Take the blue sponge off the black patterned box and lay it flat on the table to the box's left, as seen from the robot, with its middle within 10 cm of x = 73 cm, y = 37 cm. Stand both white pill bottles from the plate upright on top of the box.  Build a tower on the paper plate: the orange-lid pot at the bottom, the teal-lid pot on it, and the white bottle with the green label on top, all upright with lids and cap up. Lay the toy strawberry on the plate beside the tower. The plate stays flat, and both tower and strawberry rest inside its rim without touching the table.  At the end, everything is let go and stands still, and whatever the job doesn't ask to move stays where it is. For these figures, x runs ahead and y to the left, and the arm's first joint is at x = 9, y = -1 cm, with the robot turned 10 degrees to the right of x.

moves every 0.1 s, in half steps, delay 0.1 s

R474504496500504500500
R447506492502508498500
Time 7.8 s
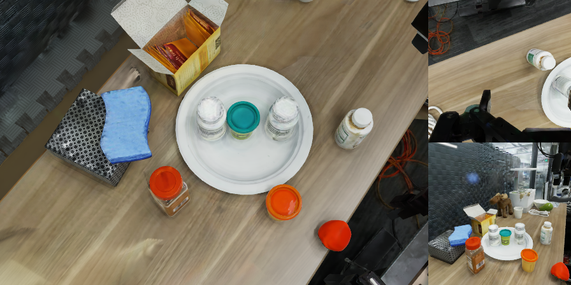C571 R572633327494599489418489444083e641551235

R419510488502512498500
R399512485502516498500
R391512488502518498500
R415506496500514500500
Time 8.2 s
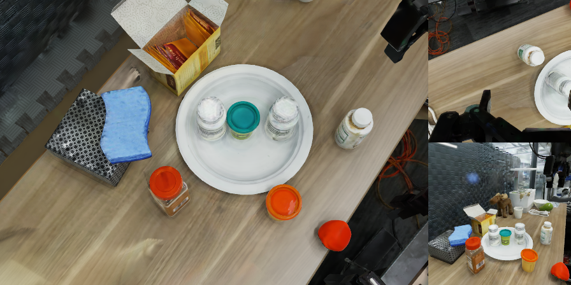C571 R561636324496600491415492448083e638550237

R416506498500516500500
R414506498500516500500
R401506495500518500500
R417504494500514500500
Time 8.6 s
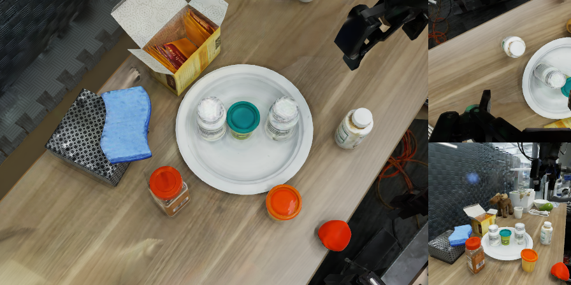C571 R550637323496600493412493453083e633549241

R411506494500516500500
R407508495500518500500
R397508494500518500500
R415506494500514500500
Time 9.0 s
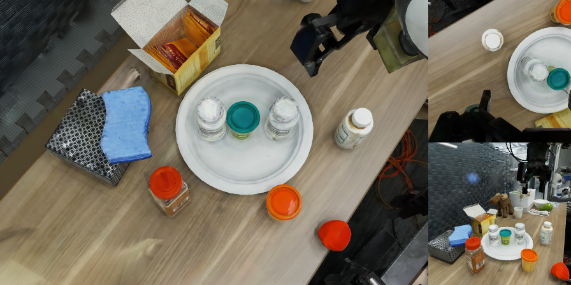C571 R538639321496600494409494458083e628549245

R413508494500514500500
R410510497500516500500
R399510495502518500500
R418508498502516498500
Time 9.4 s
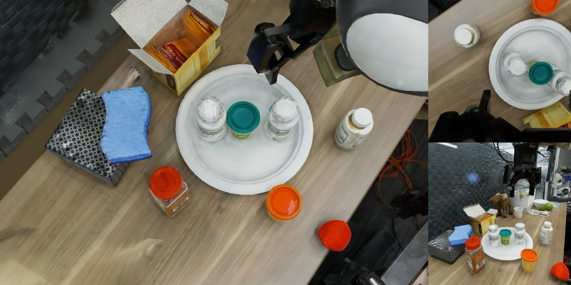C571 R527641319496600494407494464083e622550250

R416510498502516498500
R412512500502516496500
R402514501504516496500
R420510502504514498500
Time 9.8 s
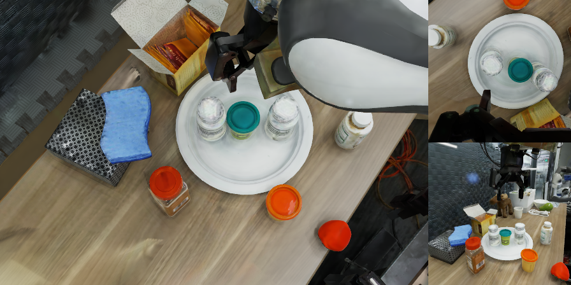C571 R515643317496600495405495470083e615551254

R416514502504514498500
R412514502504514498500
R402516501506516496500
R418512502504514496500
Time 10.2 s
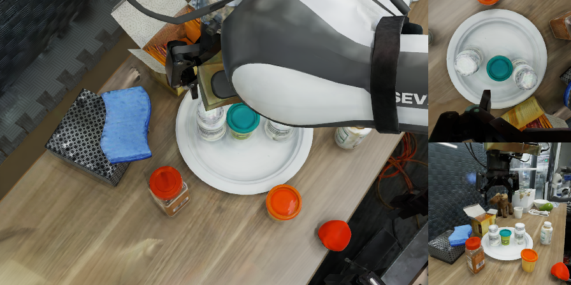C571 R504646315497600496403496475083e608553259

R416516500504514496500
R414518500504516496500
R406520499504516496500
R422516500504514496500
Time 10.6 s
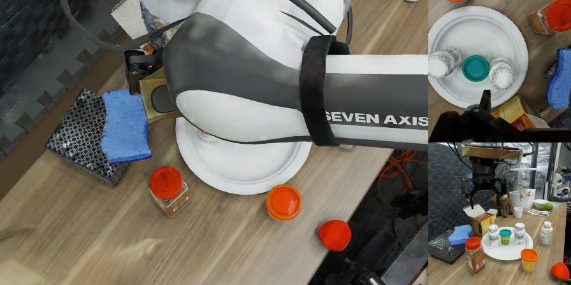C571 R492649314497600498402497481083e600557263

R420522498502514496500
R422524500502514496500
R422524500504514494500
R428522499504514494500
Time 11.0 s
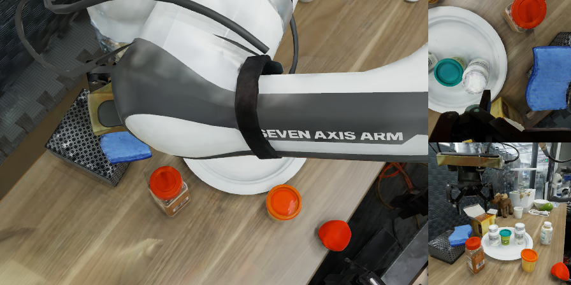C571 R482653312497600498401497486083e592561267

R440522500502512494500
R452522504502510496500
R464518507502508496500
R474516506502506496500
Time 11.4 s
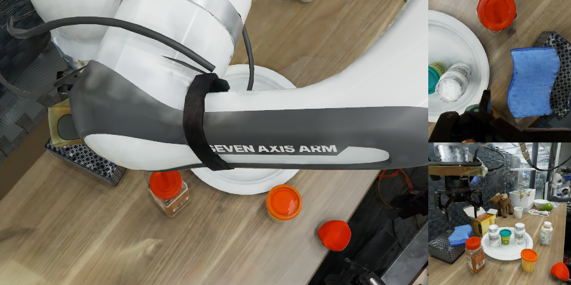C571 R474658311498600499401498490083e585566269

R478512506502506496500
R480508505504506496500
R482508505504506496500
R482508503504506496500
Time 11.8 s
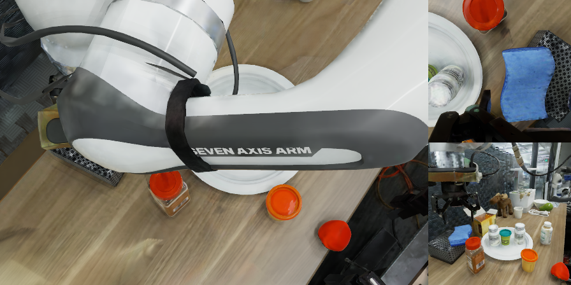C571 R472660311498600499400498491083e582568270

R484506503504506496500
R488502505502504496500
R492500507
R497496508
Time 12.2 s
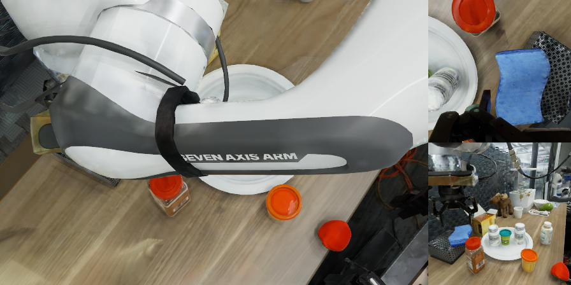C571 R470662311499600499400498492083e581570271

R499494508
R500494506
R500494506
R500496506
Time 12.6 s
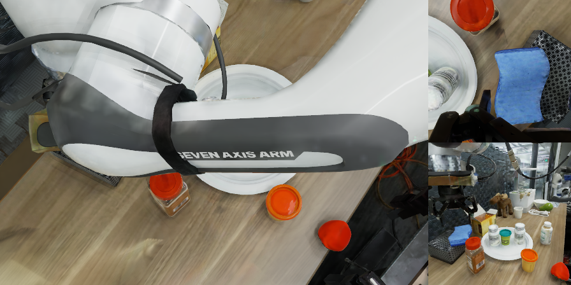C571 R470661311499600499400499492083e580570271

R498498504
hold
hold
hold
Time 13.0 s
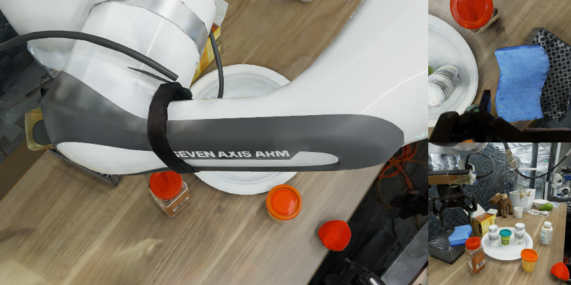C571 R470661312500600500400500493083e580571271

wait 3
R504514504
R509530507
R509548509
R507564508
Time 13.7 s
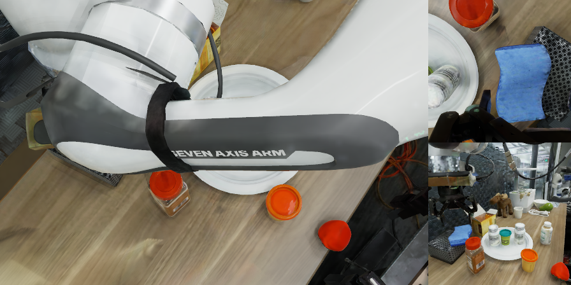C571 R470663313501600499400501494083e579572271

R502562506
R502554502
R502534500502496504460
R502516500502498504460
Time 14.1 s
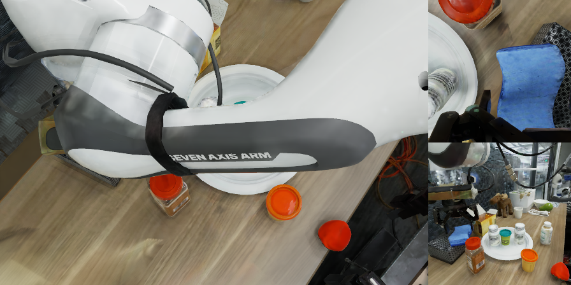C571 R471672313502600499400502494080e577573272

R502504500502498504460
R500500500502498506460
R502500498500498506460
R502500498500498504460
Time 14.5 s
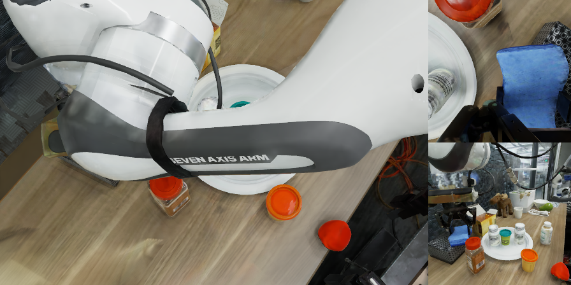C571 R470672314501600500400501493055e577574273

R506502498500498504460
R508500497500498502460
R508498497
R508498497
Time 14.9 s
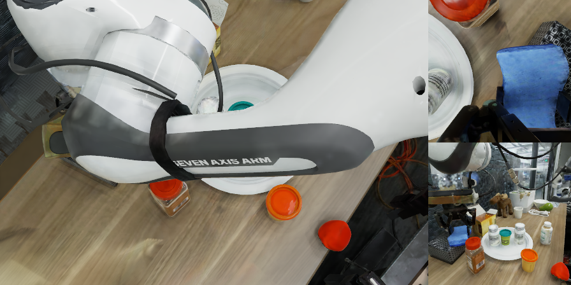C571 R470672313500600500400500493055e578573272

R506498500
R504500500
R502478502
R500456502
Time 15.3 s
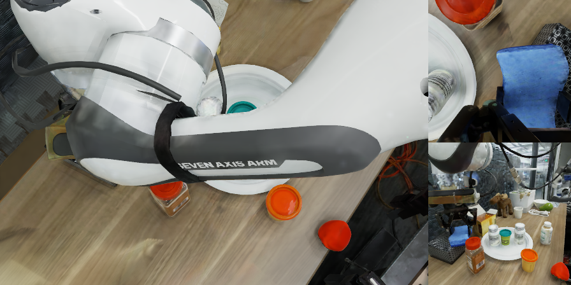C571 R471672313500600501400500493055e579572272

R500426500
R500404498
R498420496
R496446494
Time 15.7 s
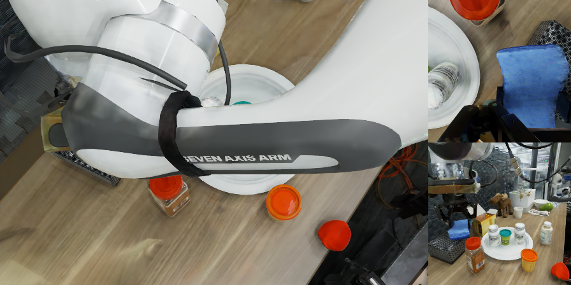C571 R472662314499600502400500493055e581570271

R493476492
R491494491494500498490
R491498491494500498490
R489498491494500498490
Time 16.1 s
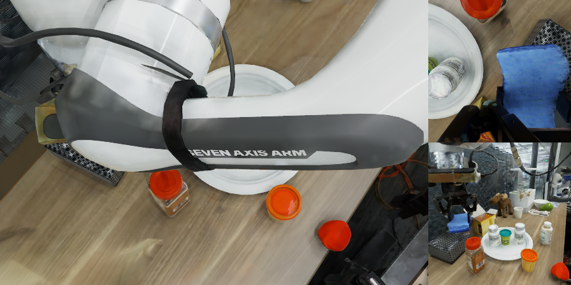C571 R472659314499600502400500493055e582569270

R489498493
R488498497
R488502499
R490504503
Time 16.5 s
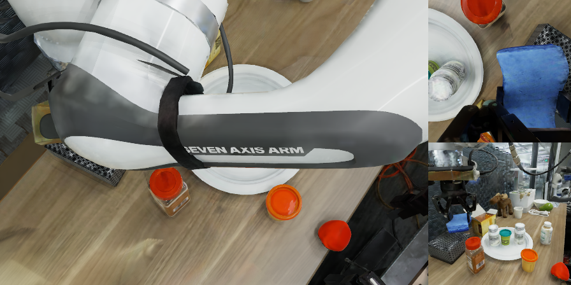C571 R471659313500600500400500493055e581569270

R494504502
hold
hold
hold
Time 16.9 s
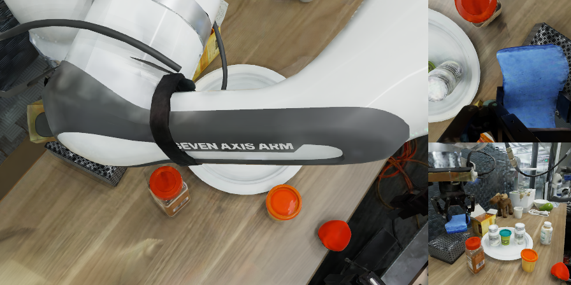C571 R470659313500600500400500493055e580570271

R504496498
R504498498
R504498498
R504498500
R504498500
R504498500
R504498500
R504498500
R504498500
R504498500
R504498500
R492500477500498500490
R479502453500496500490
R465506430500494500490
R456510415500492500490
R449512411502494500490
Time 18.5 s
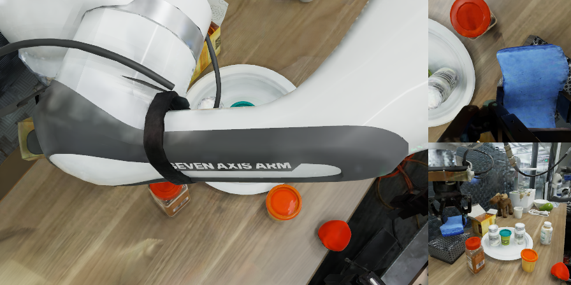C571 R467659305500600499401500488055e579570269

R460514441
R458518445502500498490
R452522447502500498490
R443526438502500500490
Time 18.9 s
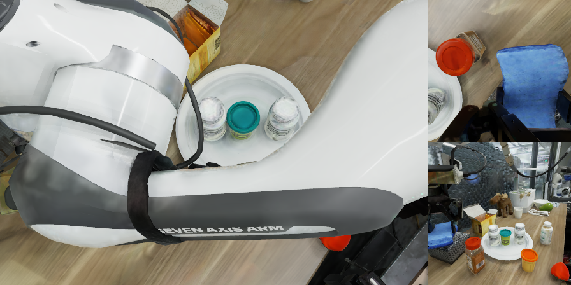C571 R463659294500600499401500484055e577571265

R448524454
R446528450504500500490
R444530450
R439534440506500500490
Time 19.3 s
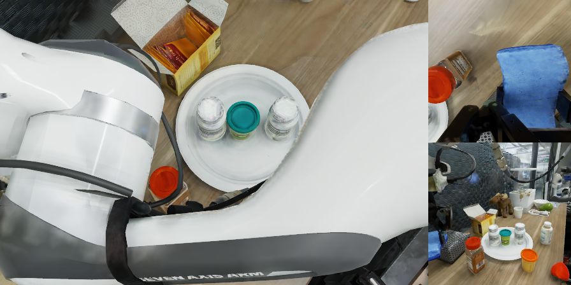C571 R458662284500600498402499481055e574573263

R449530456
R446536454506500500490
R446542454504500500490
R442548446504500500490
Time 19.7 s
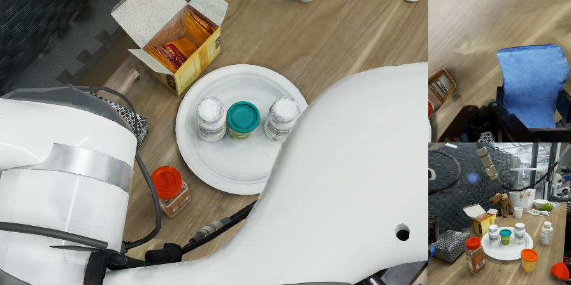C571 R452665274500600498402499478055e569577261

R451542461
R453554465506502500490
R456560471506502500490
R458564475
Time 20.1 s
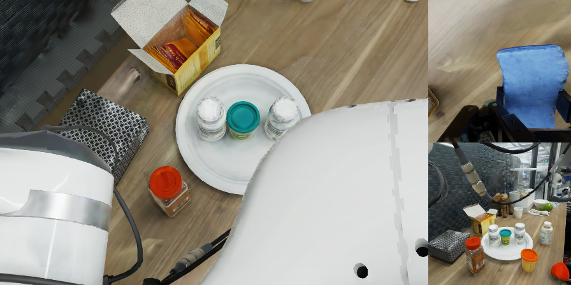C571 R448671267501600498403500475055e565581259

R458564477506502502490
R461548489506504504490
R464544499506504506490
R468540506504506506490
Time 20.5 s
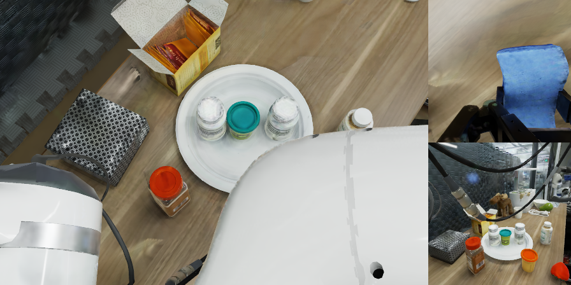C571 R446678262502600498403502474055e562585258

R473540508504506506490
R475538508506506504490
R477536510506506504490
R477536510506506504490
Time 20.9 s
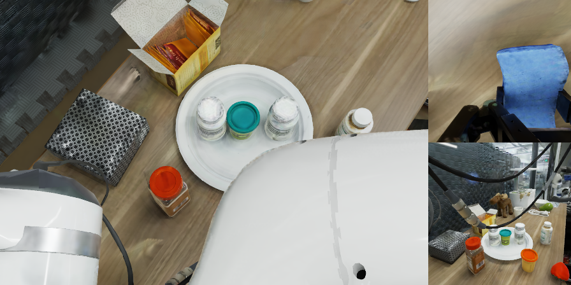C571 R446681262502600497403502474055e561587258

R475530510506506506490
R475530510506506506490
R477530510506504506490
R479526510506504506528
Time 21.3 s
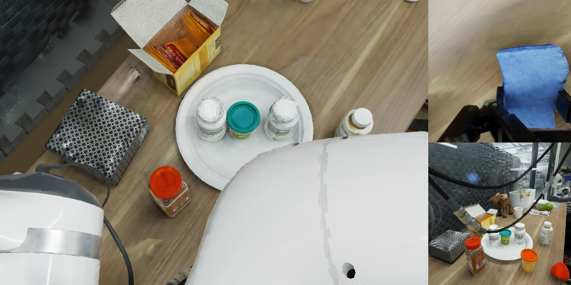C571 R445684262502600497403501474055e560588258

R479522510506504504528
R481518509506506504528
R481516509506506504521
R481516509506506504511
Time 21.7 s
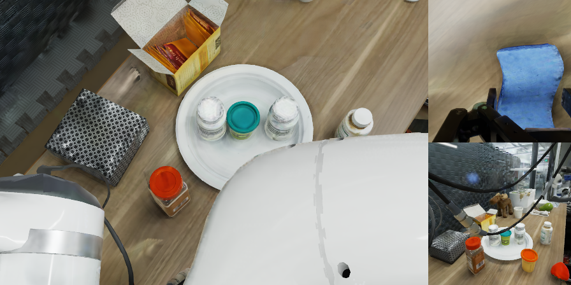C571 R445684262502600497403501474081e560589258

R481516509506504504500
R480514507506504504500
R484512505
R490506503
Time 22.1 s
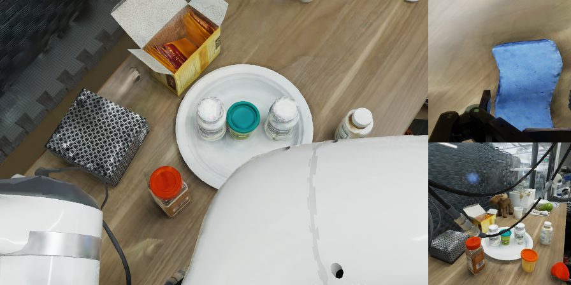C571 R443686263501600500403501476083e559590258

R496500500
hold
R502496502
R502498502
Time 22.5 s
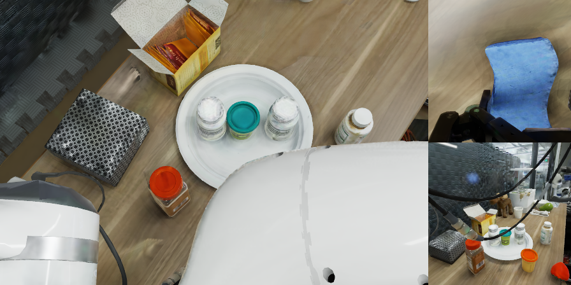C571 R442686263500600500403500477083e559591258

R504498500
R504498500
R504498500
R504498500
R504498500
R504498500
R504498500
R504498500
R504498500
R504498500
R504498500
R504498500
R504498500
R504498500
R504498500
R504498500
R504500498
R504500498
R504500500
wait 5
R500472500
R502446500
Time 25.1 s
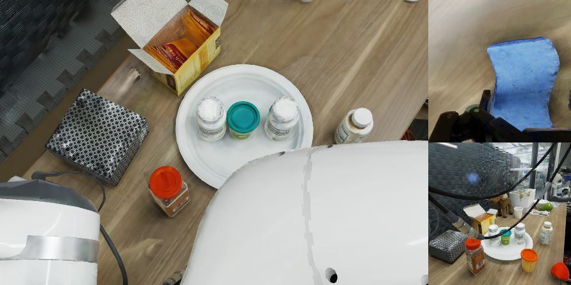C571 R443686264500600501403501477083e559589258

R522410520498498500482
R539384537498496500482
R567384561496494500485
R588396578496492500495
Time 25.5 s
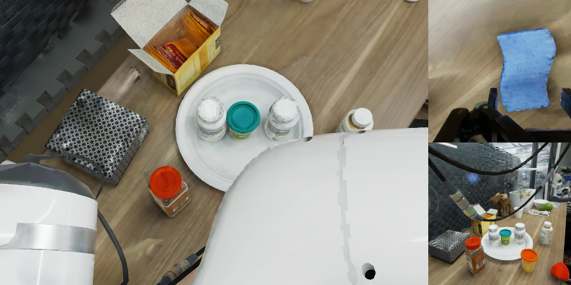C571 R446672268500600502403501475065e564583259

R594424575496492500500
R593446565496492500500
R586460552494492500500
R560476530494494502500
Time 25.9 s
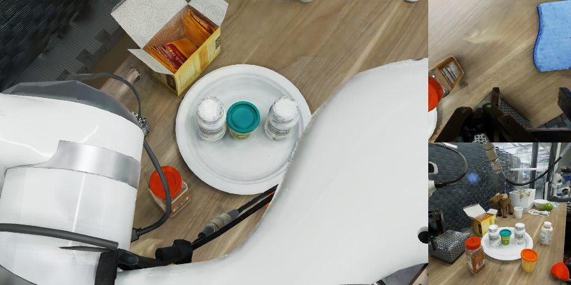C571 R459660281502600502404502472064e574572261

R554480532496494504500
R553480538496494504500
R556478548496494504500
R543480539496496506500
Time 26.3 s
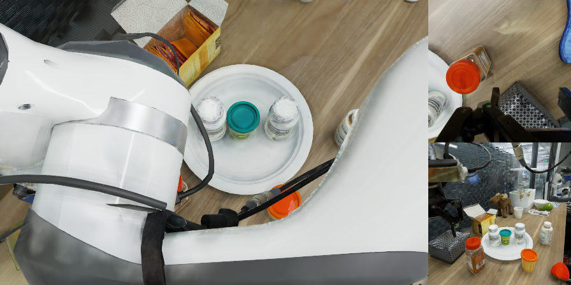C571 R469657288503600502405504469064e582566262

R545480545496494506500
R548482547496494506500
R554482552496492506500
R541486543497494508500
